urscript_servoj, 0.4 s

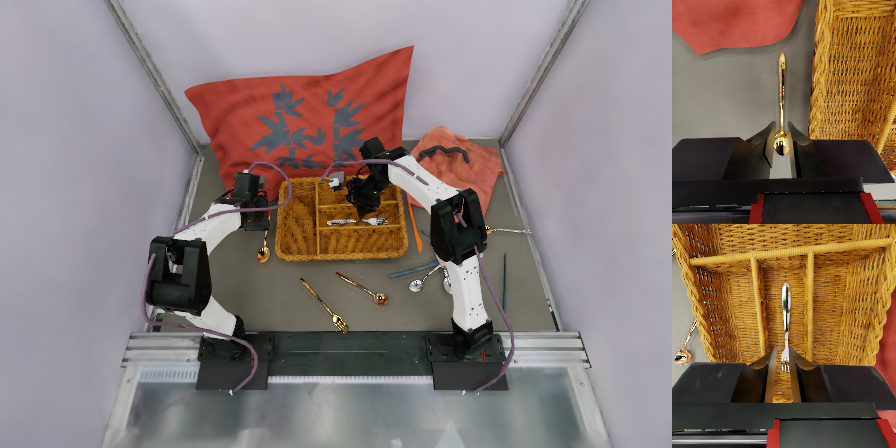R joints 28 125 107 -57 -29 -58, 389 -40 88, -3 54 -84, 100 -1 -4, 18. L joints -8 92 57 -25 -4 -7, 353 264 66, 50 0 -87, 1 -100 1, 19. Camera -165 -2 963, 50 4 -86, 0 -100 -4
servoj([0.4819, 2.1823, 1.8712, -0.9956, -0.5058, -1.0038]) # right
rq_move(202) # right
servoj([-0.1437, 1.6128, 0.9962, -0.4372, -0.0687, -0.1246]) # left
rq_move(199) # left

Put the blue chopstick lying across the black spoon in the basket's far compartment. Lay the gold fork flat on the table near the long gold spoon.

servoj([0.4066, 1.8648, 1.5129, -0.8260, -0.4612, -0.8156]) # right
rq_move(192) # right
servoj([-0.1989, 1.5281, 1.0832, -0.6371, -0.1153, -0.2120]) # left
rq_move(197) # left
